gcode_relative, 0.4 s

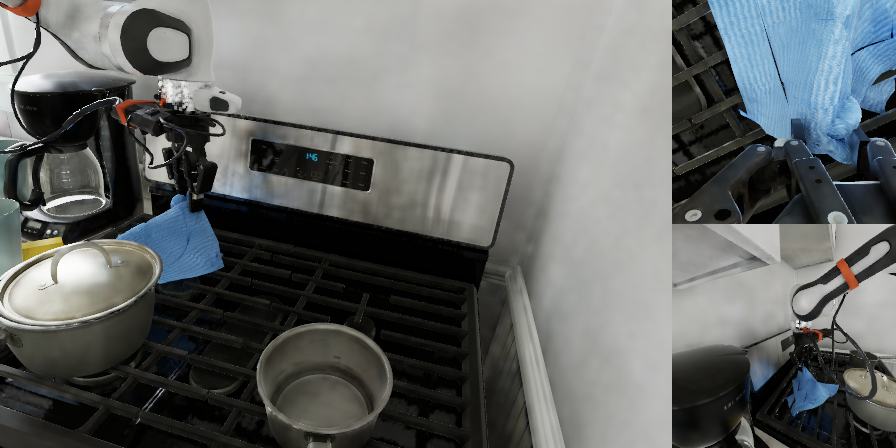R 674 -75 147, -6 -1 -100, 27 96 -2, 33. Camera 124 -605 474, 83 35 -43, 43 -90 10

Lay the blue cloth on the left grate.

G91 G1 X-0.2 Y0.4 Z-8.3 A0.0 B0.3 C0.3 S0.0
